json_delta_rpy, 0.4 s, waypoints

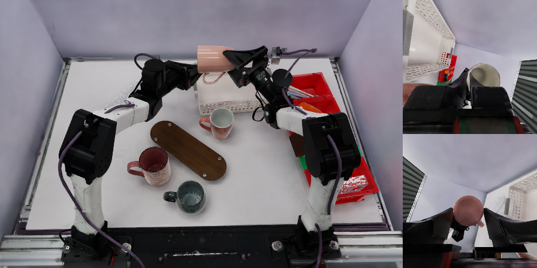R 507 -91 260, 79 58 17, 27 -9 -96, 78. L 516 -3 217, 76 -63 -17, 26 5 97, 9. Camera -173 2 946, 52 -1 -86, -1 -100 0

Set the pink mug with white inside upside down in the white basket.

{"right": {"position": {"x": -1.0, "y": -0.2, "z": 0.5}, "rotation": {"roll": 0.2, "pitch": -0.2, "yaw": 0.0}, "grip": 0.40}, "left": {"position": {"x": 0.0, "y": 0.6, "z": 0.0}, "rotation": {"roll": 0.0, "pitch": 0.3, "yaw": 0.0}, "grip": 0.39}}
